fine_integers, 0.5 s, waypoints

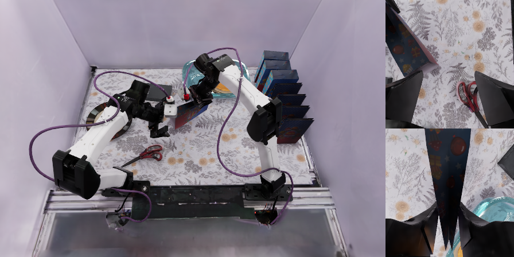R 334 11 180, -15 50 -85, 84 52 16, 29. L 217 122 195, 8 -77 -63, -99 0 -12, 88. Camera -220 27 942, 49 0 -87, 2 -100 1
33351,1080,18020,-12624,-23911,-5440,2926,21745,12168,19537,16832,-17794,9210,8771

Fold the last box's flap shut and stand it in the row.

33268,1323,18109,-12402,-23845,-5580,0,21289,12637,19186,16746,-17854,9091,8761
